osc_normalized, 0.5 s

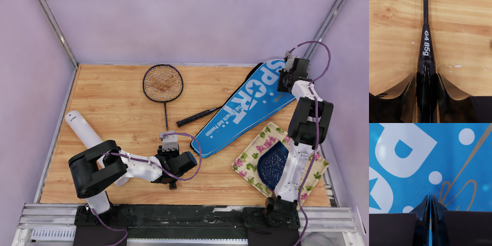R 584 -436 50, 71 -5 -70, -6 -100 0, 0. L 238 74 19, 80 9 -59, 11 -99 0, 26. Camera -162 14 982, 50 0 -86, 1 -100 1

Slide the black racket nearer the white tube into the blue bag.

[-0.002, 0.000, -0.001, 0.000, 0.000, 0.000, 1.00, -0.015, 0.022, 0.170, 0.007, -0.049, -0.060, 1.00]
